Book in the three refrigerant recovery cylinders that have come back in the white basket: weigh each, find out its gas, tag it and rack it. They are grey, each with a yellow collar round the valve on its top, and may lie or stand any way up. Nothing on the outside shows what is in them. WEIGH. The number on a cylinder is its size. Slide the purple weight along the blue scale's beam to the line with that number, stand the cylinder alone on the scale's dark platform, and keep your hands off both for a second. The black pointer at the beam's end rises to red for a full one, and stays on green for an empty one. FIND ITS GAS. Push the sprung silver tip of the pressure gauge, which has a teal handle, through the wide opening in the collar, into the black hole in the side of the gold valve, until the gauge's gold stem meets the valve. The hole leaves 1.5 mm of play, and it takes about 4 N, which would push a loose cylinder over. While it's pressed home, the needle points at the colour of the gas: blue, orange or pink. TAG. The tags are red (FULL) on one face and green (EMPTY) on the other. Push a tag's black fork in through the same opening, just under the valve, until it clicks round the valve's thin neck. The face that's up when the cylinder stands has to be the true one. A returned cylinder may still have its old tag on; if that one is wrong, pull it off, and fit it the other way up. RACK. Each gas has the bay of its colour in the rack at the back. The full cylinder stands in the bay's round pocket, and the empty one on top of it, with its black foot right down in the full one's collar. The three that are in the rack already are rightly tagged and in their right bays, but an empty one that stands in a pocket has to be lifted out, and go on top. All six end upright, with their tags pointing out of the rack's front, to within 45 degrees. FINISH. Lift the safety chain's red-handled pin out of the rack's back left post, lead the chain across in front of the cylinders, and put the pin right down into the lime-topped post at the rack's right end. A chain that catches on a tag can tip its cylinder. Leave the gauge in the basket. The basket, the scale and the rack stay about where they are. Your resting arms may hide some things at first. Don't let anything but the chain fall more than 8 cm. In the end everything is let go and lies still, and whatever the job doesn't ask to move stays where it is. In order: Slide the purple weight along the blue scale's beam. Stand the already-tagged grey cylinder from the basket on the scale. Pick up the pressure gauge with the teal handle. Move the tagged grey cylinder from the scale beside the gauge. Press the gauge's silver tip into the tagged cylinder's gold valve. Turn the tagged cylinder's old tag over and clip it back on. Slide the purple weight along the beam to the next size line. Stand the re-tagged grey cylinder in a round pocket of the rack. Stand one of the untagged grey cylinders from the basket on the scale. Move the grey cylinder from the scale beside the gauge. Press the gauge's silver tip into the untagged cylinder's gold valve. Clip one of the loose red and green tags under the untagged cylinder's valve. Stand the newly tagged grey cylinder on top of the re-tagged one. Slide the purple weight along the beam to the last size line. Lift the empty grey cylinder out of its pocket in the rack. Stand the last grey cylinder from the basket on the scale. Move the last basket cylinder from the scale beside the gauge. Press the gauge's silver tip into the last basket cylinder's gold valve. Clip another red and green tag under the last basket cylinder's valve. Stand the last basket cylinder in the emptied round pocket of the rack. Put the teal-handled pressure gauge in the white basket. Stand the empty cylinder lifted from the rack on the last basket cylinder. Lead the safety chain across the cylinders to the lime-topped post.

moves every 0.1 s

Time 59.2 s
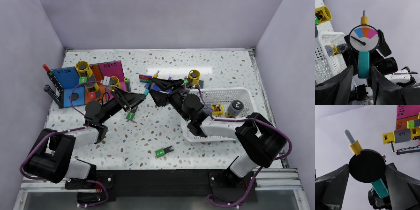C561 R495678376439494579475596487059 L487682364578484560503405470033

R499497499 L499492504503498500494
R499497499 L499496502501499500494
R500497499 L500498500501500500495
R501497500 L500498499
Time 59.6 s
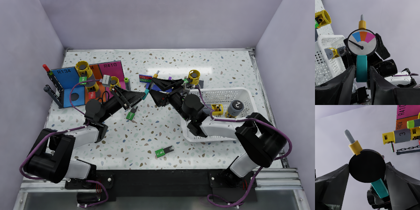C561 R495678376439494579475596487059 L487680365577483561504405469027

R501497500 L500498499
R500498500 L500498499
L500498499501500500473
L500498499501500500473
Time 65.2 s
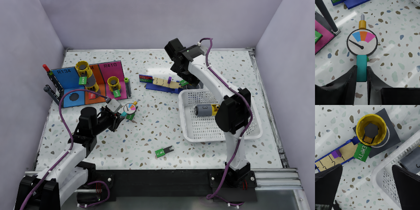C561 R536700400536579550575507435084 L461718359558538572577502436018

R519510504499499492500 L502497500
R520510504498500493500 L501497500
R521508504499500493500 L502497500
R520507503499500493500 L502497500
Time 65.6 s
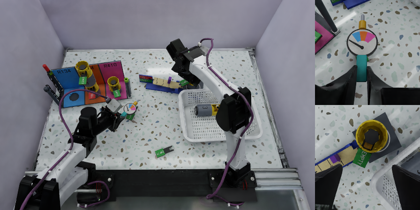C561 R538703403536579550576506436084 L461718359559538572577502436018

R519508502498500493500 L502497500
R518506501498500494500 L501497501
R518505502498500494500 L500498501
R517505499498500494500 L500498501
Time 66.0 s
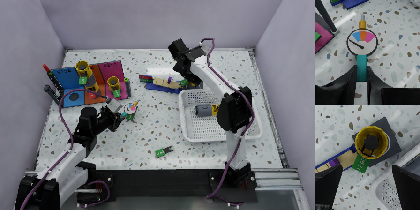C561 R540704405536578551576506436084 L461718359559538571576502436018

R515505497497500494500 L500498501
R513504495497500494500 L500498501
R512502495497500494500 L500498501
R512502495497501494500 L500498501
R512502495497501494500 L501498501
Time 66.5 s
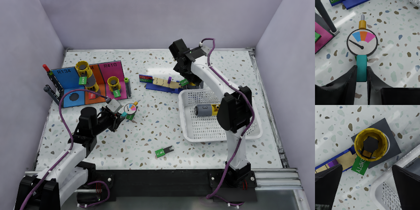C561 R540705405537578551577506436084 L461718359559537571576501435018

R512502495498501495500 L500498501
R512502495498501495500 L500498501
R510502495498501496500 L500498501
R506499497499500497500 L500498501
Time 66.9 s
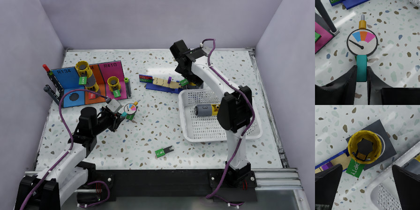C561 R543706404540578549576502436084 L461718359559537571576501435018

R502498498 L500498501
R500498499 L499498501
R499498499 L500498501
R499498499 L500498501
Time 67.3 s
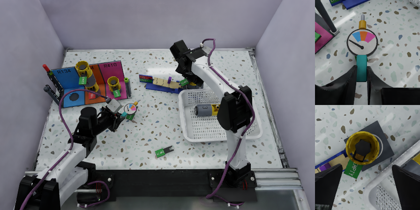C561 R544706404541577549577500436084 L461718359559537571576501435018

R499498499 L500498501
R499498499 L500498501
R499498500 L499498501
R498498500 L500498501
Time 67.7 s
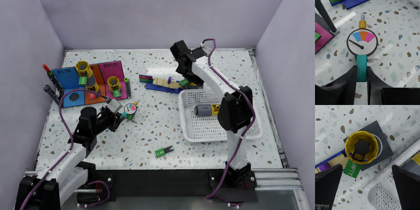C561 R544706404541577549577500436084 L461718359559537571576502435018

R498499501
hold
R498501501
R500507507
R502513514
R504519519
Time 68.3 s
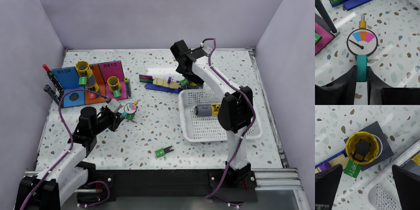C561 R544705405541577550577501436084 L461717359560537571576502435018

R507526523
R508531522
R507536520
R504534516497499500494
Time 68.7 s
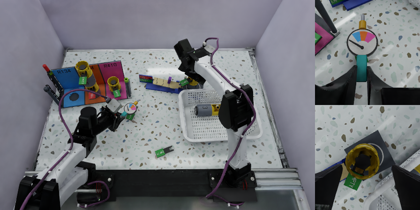C561 R547708409541576551576502435084 L461717359560537571576502435018

R501530514498499501494
R499524511498499501488
R498522508498499502492
R497520506497499502495
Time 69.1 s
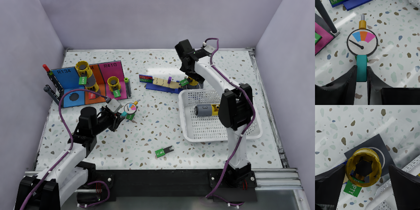C561 R548710411541575551577502436072 L461717359560537571576502435018

R497520505497499502500
R497520505497500502500
R497520505497500502500
R497519504497500501493
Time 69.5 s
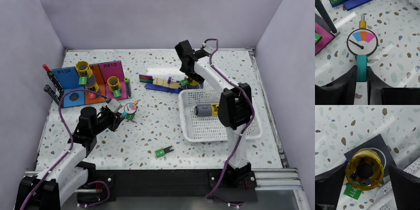C561 R548713412541576550577501436072 L461717359560537571576502435018

R498513502498500501493
R498504501500500501495
R499497501
R500496500
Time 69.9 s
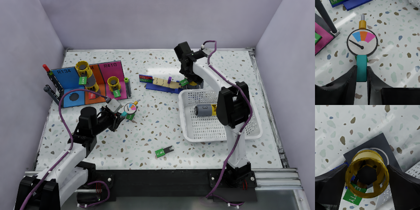C561 R548716412540577549577501436066 L461717359560537571576502435018

R500496499
R501496499500500500476
R501496499500500500476
R500496499500500500482
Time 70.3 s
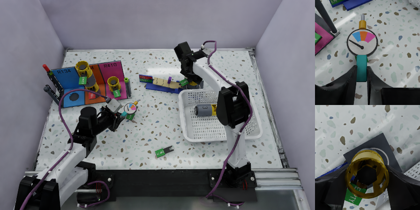C561 R548717412540577549577500436056 L461717359560537571576502435018

R500496499500500500487
R500496499500500500487
R501496499500500500487
R500484499
R499473498500499500490
R496459497501498500490
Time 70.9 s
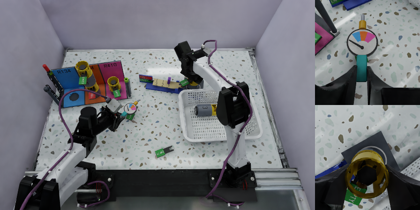C561 R548714411540578547577499436056 L461717359560537571576502435018

R493449499503497500490
R490444498503496500490
R489443494502495500490
R484448488501494499490
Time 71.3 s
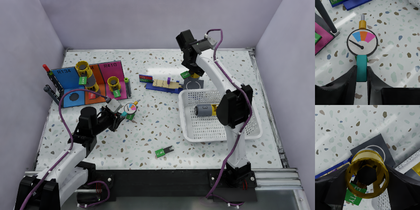C561 R547697411538577551578504437056 L461717359559537571576502435018

R479458482499494498490
R471472476497493497490
R467481472496493496490
R472488475497495496490
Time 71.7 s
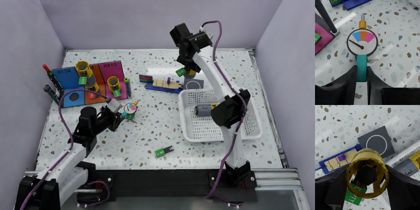C561 R538687405533577554583503444056 L461717359559537571576502435018

R471494473498496497490
R470498474500498498490
R467501472501498498490
R474500480502499498490
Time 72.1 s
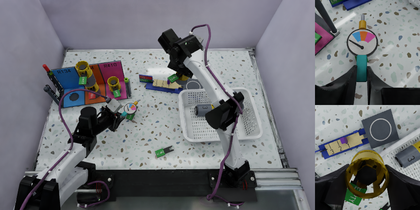C561 R528687397531580552586501449056 L461717359559537571576502435018

R475503480503499498490
R477504480504499498490
R474509477505499498490
R478499485507499500490
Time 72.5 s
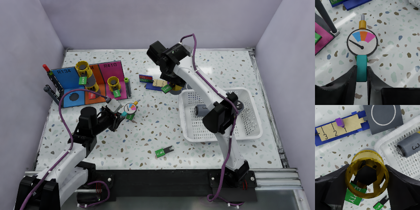C561 R521695388532582548588493453056 L461717359559537571576502435018

R474496487510499503490
R475496490512499504490
R474505486511499503490
R479501491510500502490
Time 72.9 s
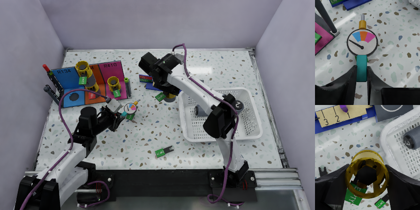C561 R514700382530581550589494456056 L461717359559537571576502435018

R476506493510499503490
R478511496510499503490
R481518496509499502490
R482520497509498502490
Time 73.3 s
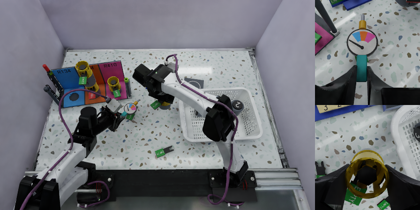C561 R510707378529581550590494458056 L461717359559537571576502435018

R481516500511498503490
R486506504511499504490
R488501506511500504490
R490497508511500504490
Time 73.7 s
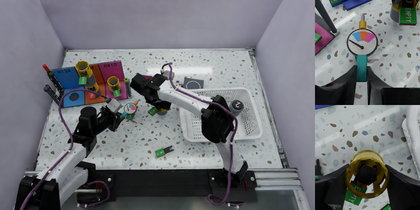C561 R506717376527581551592494460056 L461717359560537571576502435018

R492495507511500504490
R494495505510500503490
R494493506509500502490
R494491507509500502490
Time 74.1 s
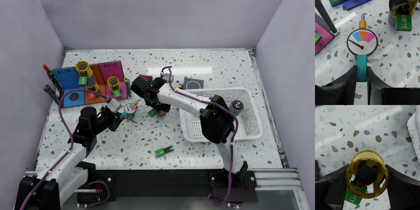C561 R505721375526581552592496460056 L461717359560537571576502435018

R494491507509499502490
R496493505509499501490
R497495504508499501490
R496493505508499501490
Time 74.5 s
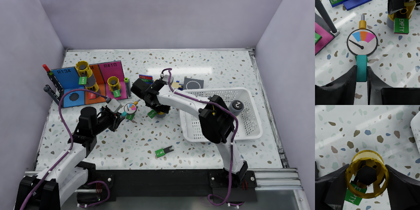C561 R505724375526581553592496460056 L461717359560537571576502435018

R495490506509499502490
R495487506508499502490
R496485505508499501490
R496483505508499501490
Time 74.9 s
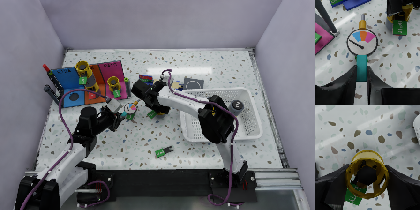C561 R505726376525581553592498460056 L461717359559537571576502435018

R496483505508499501490
R496483505508499500490
R497484504507499500490
R499488504505500500490
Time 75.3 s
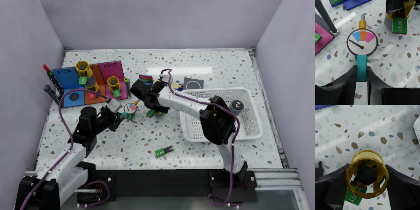C561 R504722376524578557592500461056 L461717359559537571576502435018

R500494503
R501499503
R501502502
R500502501
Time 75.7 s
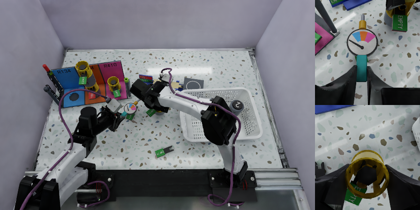C561 R504721377524577559592501461056 L461717359559537571576502435018

R500502501
R500502501
R500502500
R500502500
R499502500
R499502500
R499502500
R499508500
R500514500
R500519500
R501523499
R502523498499500498490
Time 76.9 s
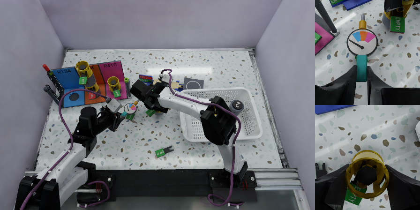C561 R503722377523577560592503461056 L461717359559537571576502435018

R502521498
R502517498
R503517498498500497490
R504516497498500497490
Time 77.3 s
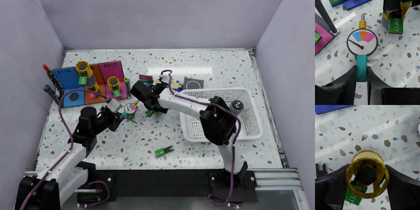C561 R503723377522576561592504461056 L461717359560537571576502435018

R504516497498500497490
R504516497498500497523
R505516497498500496523
R505514497498500496520
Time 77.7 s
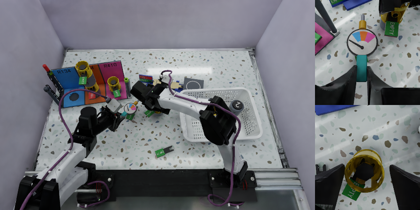C561 R503724378523576561592504461076 L461717359560537571576502435018

R505514496497500497500
R504512496497500497500
R502507497497500498500
R500502498
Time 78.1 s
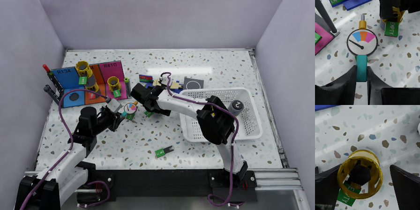C561 R504728377525576560592500461077 L461717359559537571576502435018

R501482499498501501505
R502462501498501502505
R500459500493505506507
R499462500489508511500
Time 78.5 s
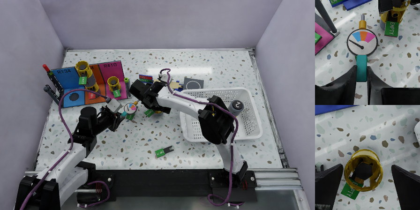C561 R503721378525577559592501460083 L461717359559537571576502435018

R502476496483512514500
R505492491478513514500
R503501487476514514500
R500503484475514515500
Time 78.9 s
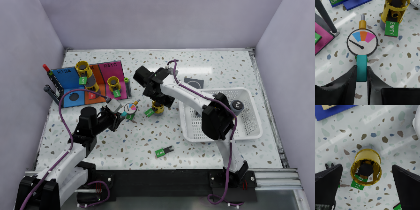C561 R504717380521587544586505449084 L461717359559537571576502435018

R497500484475514516500
R496496484476514517500
R495494485476514518500
R495494485476515517500
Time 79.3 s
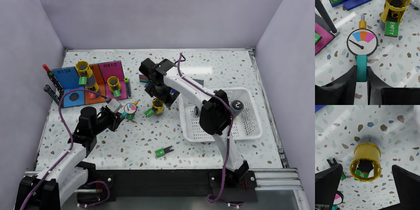C561 R505717379513596525579505438084 L461717359559537571576502435018

R494493485476515517500
R494493485476515518500
R495493485481511514500
R495492486486507510500
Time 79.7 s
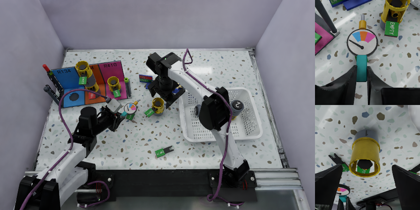C561 R505718378504600507570502429084 L461717359559537571576502435018

R493491489491504507500
R492491490494503505500
R494492491495503504500
R495493492496503504500
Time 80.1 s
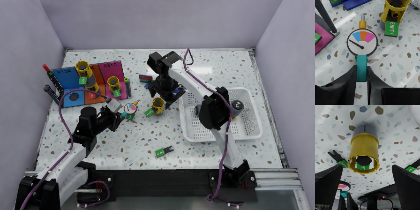C561 R504717376501600503569501428084 L461717359559537571576502435018

R496494495497502503500
R497495496498501502500
R498496498
hold
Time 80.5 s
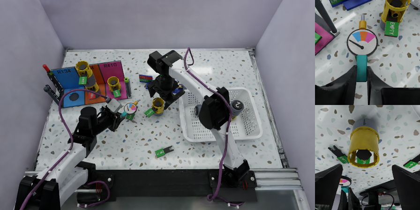C561 R503715375499600500568501427084 L461717359559537571576502435018

hold
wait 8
R496513502 L499494500
R491524502500499500500 L499487500
R492533502 L503480494501502499490
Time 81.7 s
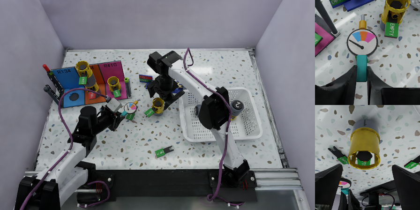C561 R503716375499600500568501427084 L461717359559537571576502435018

R493538502 L508476488501503499490
R494530502501500501494 L516489475500505499490
R493519503502500502494 L521503467497506499490
R492511503503500503495 L519514468495505500490
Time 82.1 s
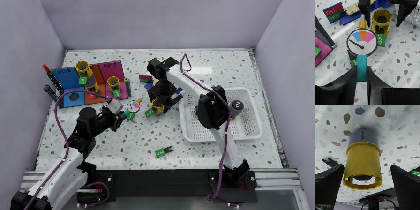C561 R503726376500600498568499427079 L467706355565529570572506431018

R493506502502499502492 L513527474493502501490
R495503501501499502492 L508537480492500502490
R495501500501500501494 L508539484492499502490
R496501500 L504529490494498501490
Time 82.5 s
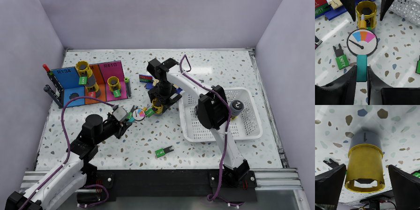C561 R502727376500600499568500427072 L471713349568533566569503427018

R496501500501500501493 L504520496497498500490
R496501499501499501493 L503515500
R497501499500500501495 L503516500
R499501498500500500476 L503517499
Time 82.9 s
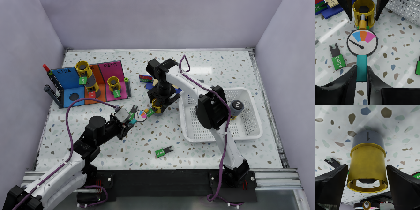C561 R501727376499600500568501427062 L473715349568533566569503428018

R500500498500500500476 L503516500499499500490
R501500499499500500483 L502514499
R501500499500500500487 L502511499
R501500499500500500487 L501510499
